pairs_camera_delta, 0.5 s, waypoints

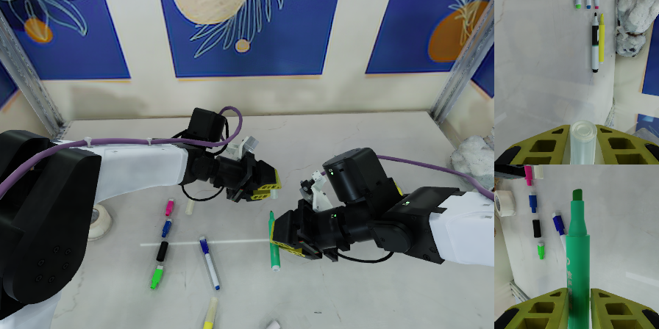R 54 135 515, -71 33 62, 68 54 49, 14. L 58 47 600, 90 28 34, 44 -59 -68, 13. Camera 560, 0 -68 -73

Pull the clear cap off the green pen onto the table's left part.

R: position x=+2 y=+0 z=+2 rotation rx=+0.2 ry=+0.7 rz=+0.0 grip=-14 | L: position x=+2 y=+2 z=-4 rotation rx=-0.4 ry=+1.2 rz=+0.2 grip=-13
